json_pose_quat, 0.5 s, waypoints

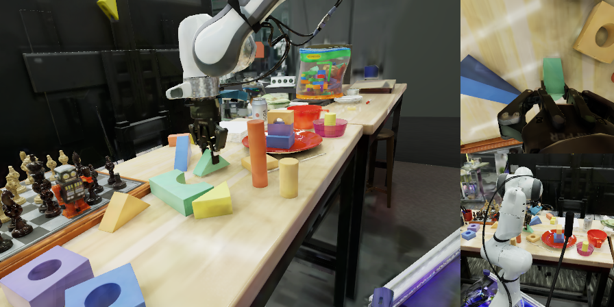R 537 304 36, 0 -1 -100, -98 -20 0, 35. Camera -72 596 275, 82 -48 -32, -52 -85 -8
{"arm": {"position": [0.537, 0.304, 0.036], "rotation": [0.003, 0.776, -0.631, 0.002], "gripper": 0.035}}

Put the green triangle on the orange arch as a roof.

{"arm": {"position": [0.546, 0.195, 0.156], "rotation": [-0.002, 0.562, -0.827, 0.001], "gripper": 0.000}}
